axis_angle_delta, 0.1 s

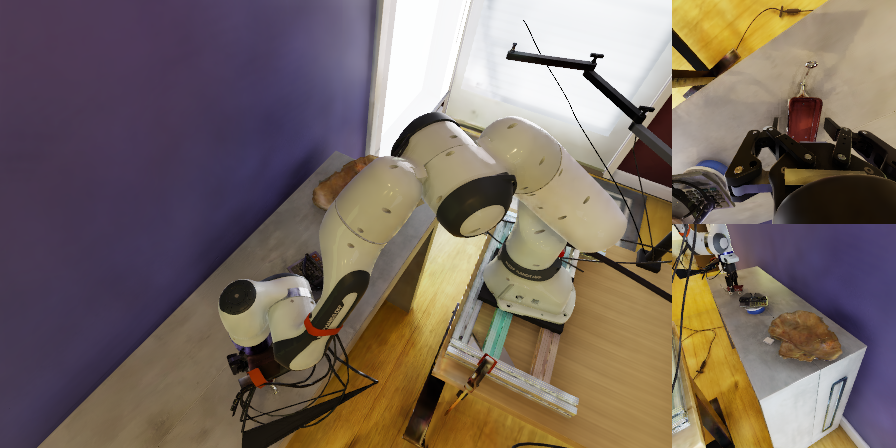R 460 471 32, 0 0 -100, 58 81 0, 80. Camera 135 698 1032, 30 -54 -79, -88 -48 0

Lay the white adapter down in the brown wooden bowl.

position: -0.1 -0.2 0.1; rotation: -0.98 0.21 -0.02 0.3; gripper: 8.0
